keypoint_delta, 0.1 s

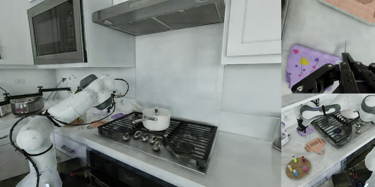R -304 390 1304, 4 100 5, -98 3 22, 1. Camera 465, 0 17 99, 100 1 0

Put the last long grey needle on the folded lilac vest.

R528516527488501489497500487
